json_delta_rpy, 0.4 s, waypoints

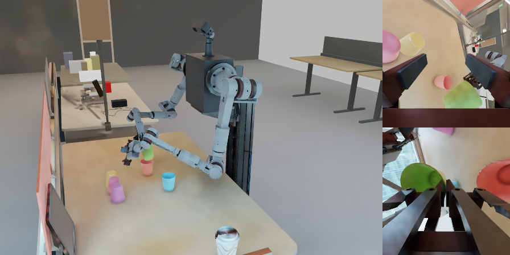R 401 -66 167, 2 85 -52, -16 -51 -85, 3. L 532 -8 197, 15 -86 -49, -33 -51 79, 72. Base. Head 0 50. Camera 806 1665 956, -34 -87 -34, -93 37 0

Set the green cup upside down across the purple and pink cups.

{"right": {"position": {"x": 26.0, "y": 2.4, "z": 15.8}, "rotation": {"roll": 12.2, "pitch": 0.5, "yaw": -0.1}, "grip": 0.00}, "left": {"position": {"x": -20.9, "y": 14.9, "z": 13.4}, "rotation": {"roll": -13.6, "pitch": 6.7, "yaw": 4.5}, "grip": 0.92}, "base": {"forward": -0.2, "left": 0.0, "turn_left": 0.0}, "head": {"pan": 0.0, "tilt": -0.2}}
